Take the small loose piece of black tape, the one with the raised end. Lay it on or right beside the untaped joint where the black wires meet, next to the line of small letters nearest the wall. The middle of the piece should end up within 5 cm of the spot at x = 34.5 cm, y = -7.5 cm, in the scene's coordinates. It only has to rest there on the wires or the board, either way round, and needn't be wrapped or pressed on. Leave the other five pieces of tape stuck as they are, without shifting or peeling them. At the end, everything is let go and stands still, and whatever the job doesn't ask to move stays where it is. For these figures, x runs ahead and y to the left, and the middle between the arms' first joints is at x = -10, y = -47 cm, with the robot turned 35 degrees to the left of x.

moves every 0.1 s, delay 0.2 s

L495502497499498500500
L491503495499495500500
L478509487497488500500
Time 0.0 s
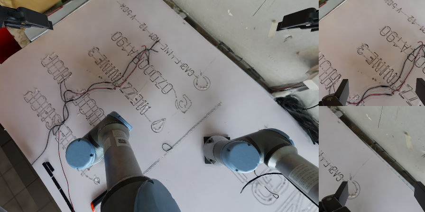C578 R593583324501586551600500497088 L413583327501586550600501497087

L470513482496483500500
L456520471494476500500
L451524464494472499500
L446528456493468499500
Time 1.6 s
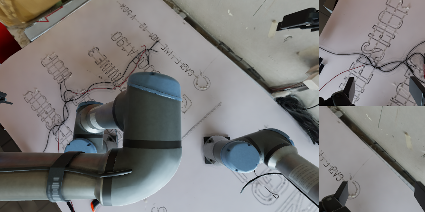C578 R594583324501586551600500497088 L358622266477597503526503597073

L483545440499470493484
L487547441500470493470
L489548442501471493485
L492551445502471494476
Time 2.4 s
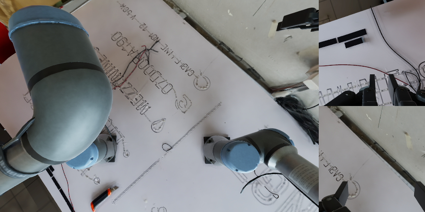C578 R594583324501586551600500497088 L347656225497600493454504589020

L501545475502486497500
L501531486501493498500
L501522493501495499500
L500509498
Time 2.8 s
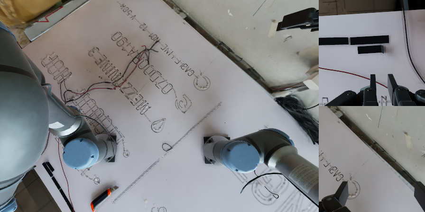C578 R594583324501586551600500497088 L347674213503600496436505576018

L500504499
hold
hold
L498506500498500498493
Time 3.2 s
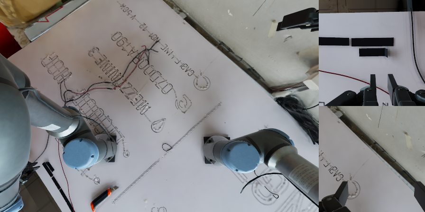C578 R594583324501586551600500497088 L347678212504600497434505575018

L495511499497500495493
L487523500493501487493
L479530499491501481500
L479538499490501480500
L484539498492500483500
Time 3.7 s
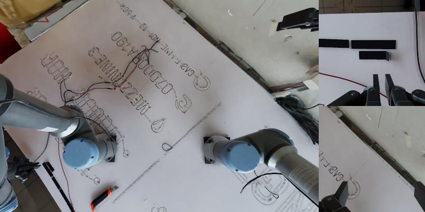C578 R594583324501586551600500497088 L346682212510599493434512574011

L494531498496500491500
L499522497498500496500
L504513497
L505511498
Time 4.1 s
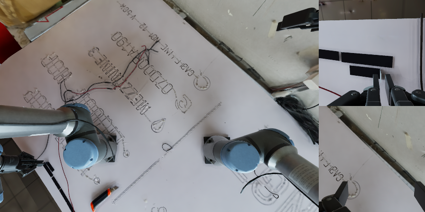C578 R594583324501586551600500497088 L340696211531594483439533572011

L503506499
L502503499
hold
hold
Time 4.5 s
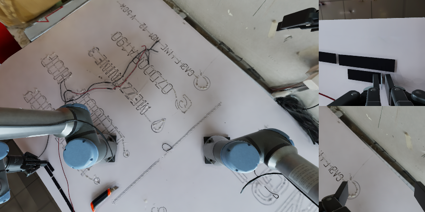C578 R594583324501586551600500497088 L341699211531593483439533572011

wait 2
L500500500500500500488
L500501500500500500488
L500501500500500500489
hold
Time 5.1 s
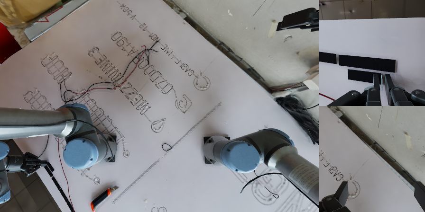C578 R594583324501586551600500497088 L341699211531593483440534572006

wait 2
L500496500
L500492500
L500481500
L499474500
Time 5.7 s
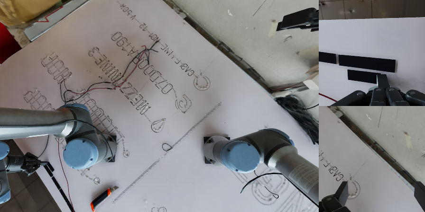C578 R594583324501586551600500497088 L341699211531593483440534572000

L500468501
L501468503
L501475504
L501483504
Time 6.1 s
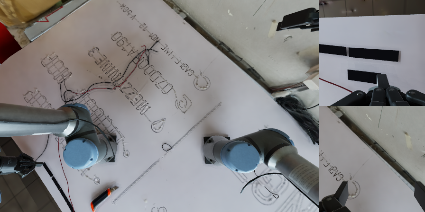C578 R594583324501586551600500497088 L342690211532593483440534572000

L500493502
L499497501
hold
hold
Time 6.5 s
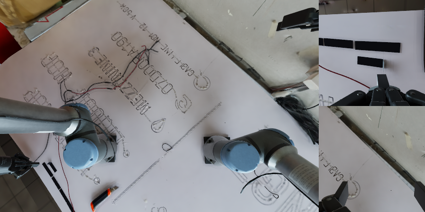C578 R594583324501586551600500497088 L343685212532593483440534572000

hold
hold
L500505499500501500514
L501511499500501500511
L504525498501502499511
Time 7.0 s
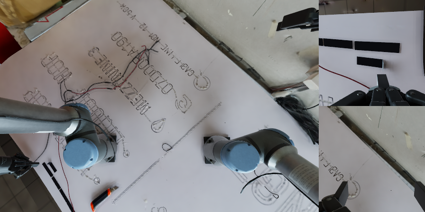C578 R594583324501586551600500497088 L342685212531593483440534572000

L506534497502503498500
L507531496502503498500
L507522497
L506513497
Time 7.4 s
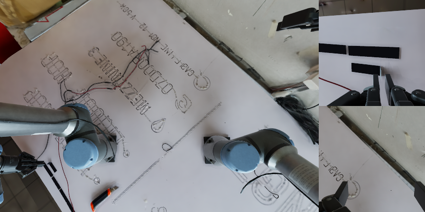C578 R594583324501586551600500497088 L343694211532593483442533574011

L506512497
L503506498
L502503499
hold
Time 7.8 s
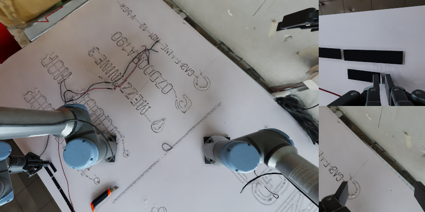C578 R594583324501586551600500497088 L345699210532593483443533575011

hold
hold
L501500500499500500488
L501501500499500500488
L501501500500500500489
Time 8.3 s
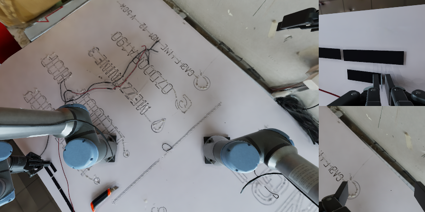C578 R594583324501586551600500497088 L345699210532593483443533575011

hold
hold
hold
L500496500
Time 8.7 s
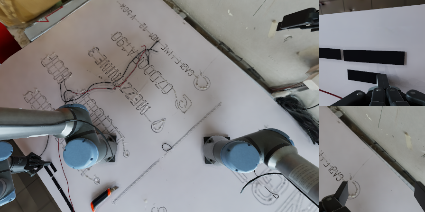C578 R594583324501586551600500497088 L345699210532593483443533575001

L500492500
L500482500
L499474500
L500468502
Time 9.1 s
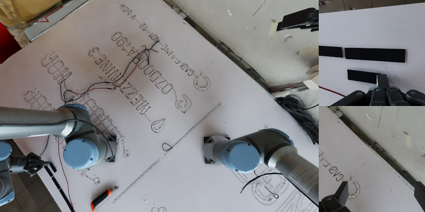C578 R594583324501586551600500497088 L346698210533593483443533575000

L501468503
L501476504
L501484503
L500493502
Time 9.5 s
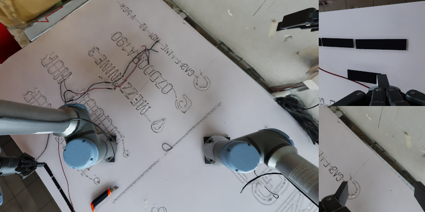C578 R594583324501586551600500497088 L346687211533593483443533575000

L499497500
hold
hold
hold
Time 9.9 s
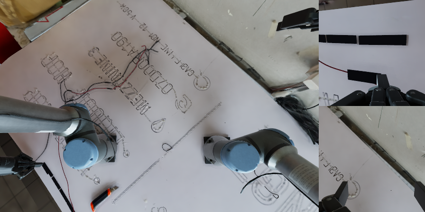C578 R594583324501586551600500497088 L347684212532593483443533575000

L499496504500501501499
L499492508
L501485522500505501499
L502481532500507501499
L505478550500512502499
L508478561500513502499
L511480570500515502499
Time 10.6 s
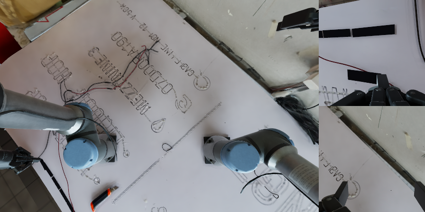C578 R594583324501586551600500497088 L347679220530594481448533579000

L514483572500514502499
L516486573500514502499
L518487573500513502499
L522489572500513502499
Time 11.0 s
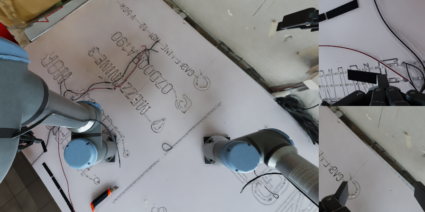C578 R594583324501586551600500497088 L351672245524594476462532587000

L524490571500513502499
L528492570501513502499
L529492570501513501499
L533494568501512501499
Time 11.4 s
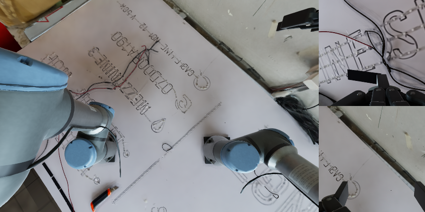C578 R594583324501586551600500497088 L360669271517595473476531592000

L535494568500512501499
L538496566501511502499
L540495565501512502499
L543496563501511501499
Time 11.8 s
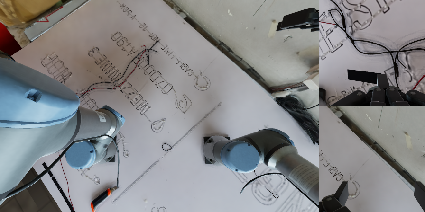C578 R593583324501586551600500497088 L372666296511595472490530595000

L545496562500511501499
L547498560501511501499
L549498558501511501499
L552499556501511501499
